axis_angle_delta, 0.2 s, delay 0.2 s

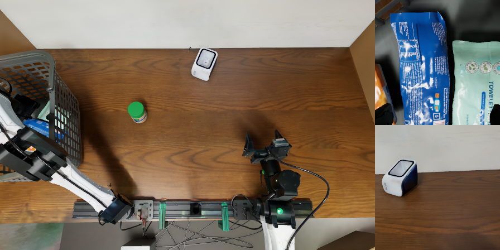R 242 -236 181, 99 9 -7, 9 -100 -3, 97. L 335 623 134, 14 23 -96, 91 -42 3, 66. Camera 19 18 871, 35 0 -94, -1 -100 0

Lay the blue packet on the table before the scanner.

right position: 0.0 0.0 0.0
left position: -0.9 0.8 -1.5; rotation: -0.20 0.76 0.62 2.6; gripper: 6.5
